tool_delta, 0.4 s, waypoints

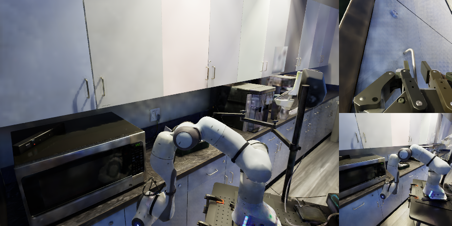R -40 930 1030, 31 39 86, 39 78 -50, 28. Camera 999, 0 32 95, 100 0 0

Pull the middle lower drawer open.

R504509494500501498472
